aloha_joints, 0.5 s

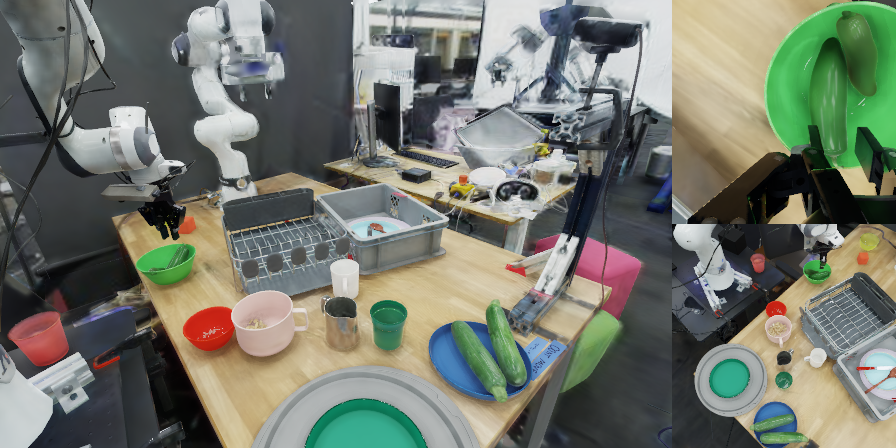R joints 29 23 24 -130 -22 152 27, 319 439 134, 2 3 -100, -67 75 1, 31. Camera 241 -523 534, 50 75 -43, 82 -58 -5
[0.501, 0.404, 0.411, -2.269, -0.384, 2.661, 0.479, 0.35]

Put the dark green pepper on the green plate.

[0.512, 0.437, 0.416, -2.224, -0.371, 2.605, 0.474, 0.34]
